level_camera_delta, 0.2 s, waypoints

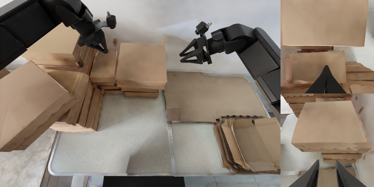R 170 357 374, -82 57 6, 6 -3 100, 29. L -138 336 388, 38 92 0, -4 2 -100, 0. Base. Camera 692, 0 86 50, 100 0 0

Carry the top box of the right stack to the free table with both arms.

R502516500498499504501 L502511503498501500500 B500500500
